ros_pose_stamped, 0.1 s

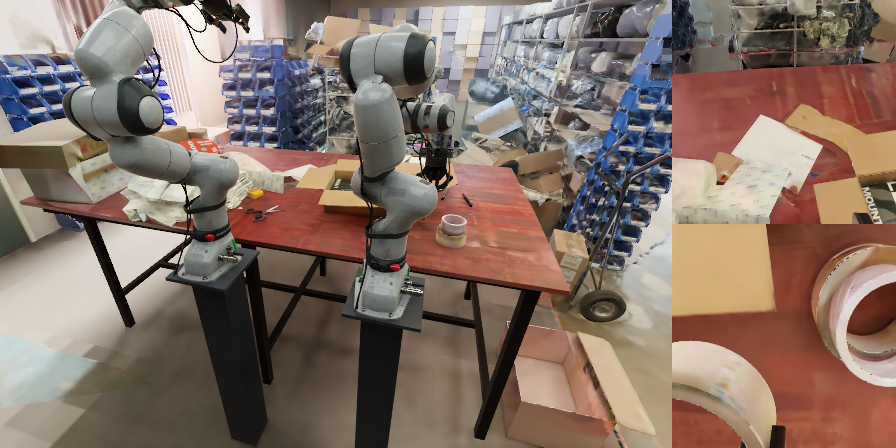R 325 -422 196, -17 -3 -98, 2 -100 3, 9. L 319 300 727, 79 -5 -61, -6 -100 0, 89. Camera -865 -387 703, 84 24 -48, 27 -96 0
right_pose: {position: {x: 0.3248, y: -0.4219, z: 0.1961}, orientation: {x: 0.996, y: 0.010, z: -0.087, w: 0.016}}
right_gripper: {position: 0.0094}
left_pose: {position: {x: 0.3192, y: 0.3004, z: 0.7268}, orientation: {x: 0.898, y: -0.025, z: 0.439, w: 0.014}}
left_gripper: {position: 0.0891}

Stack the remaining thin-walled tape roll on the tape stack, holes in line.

right_pose: {position: {x: 0.3383, y: -0.4570, z: 0.1912}, orientation: {x: 0.996, y: 0.025, z: -0.089, w: 0.002}}
right_gripper: {position: 0.0000}
left_pose: {position: {x: 0.3192, y: 0.3003, z: 0.7268}, orientation: {x: 0.898, y: -0.024, z: 0.439, w: 0.015}}
